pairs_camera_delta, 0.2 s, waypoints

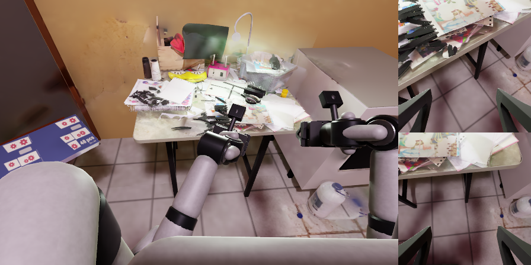R 331 6 584, 1 2 100, 100 1 -1, 69. L 116 18 670, 35 -7 93, 89 33 -31, 69. Base. Camera 569, 1 -72 -70

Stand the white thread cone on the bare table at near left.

R: position x=+0 y=-9 z=-9 grip=+1 | L: position x=+11 y=-4 z=+4 rotation rx=-0.2 ry=+0.4 rz=+0.4 grip=+1 | base forward=+0 left=+0 turn_left=+0.0
